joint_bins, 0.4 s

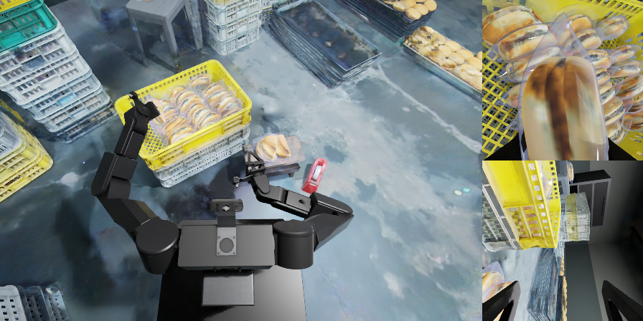R joints -31 40 61 -130 36 10 57, 391 -85 471, 95 30 -6, 10 -9 99, 75. L joints 63 -43 -45 75 83 42 -57, 635 354 493, 66 -16 -74, 29 -85 44, 45. Camera -126 -44 1445, 46 0 -89, -1 -100 0

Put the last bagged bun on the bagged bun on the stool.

128 129 128 128 128 127 127 195 111 133 149 154 137 140 128 109
